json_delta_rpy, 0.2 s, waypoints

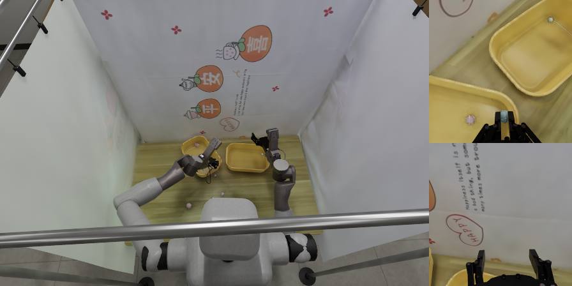R 573 -222 250, 95 17 -28, 17 -99 -3, 70. L 510 13 92, 44 -46 -77, -71 -70 1, 10. Camera -115 32 1295, 53 -1 -85, -5 -100 -2

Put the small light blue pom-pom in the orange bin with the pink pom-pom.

{"left": {"position": {"x": 24.9, "y": 17.7, "z": -21.3}, "rotation": {"roll": -0.4, "pitch": -1.0, "yaw": 2.5}, "grip": 0.00}}
